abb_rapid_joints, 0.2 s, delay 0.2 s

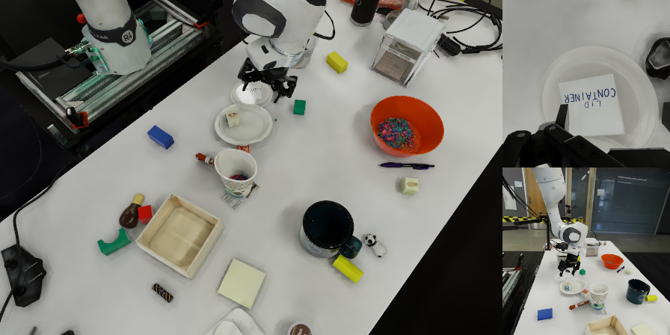R joints 11 21 13 -139 -10 143 94, 370 166 15, -26 -14 -96, 83 48 -29, 88. Camera 783 -306 764, -32 34 -88, 73 68 -1
MoveAbsJ [10.7,20.5,12.6,-139.2,-10.2,142.7,93.6], vmax, fine, tool0;
g_MoveTo 87.5;

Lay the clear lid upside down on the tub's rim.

MoveAbsJ [10.3,18.4,12.6,-143.0,-10.1,144.1,93.3], vmax, fine, tool0;
g_MoveTo 87.6;
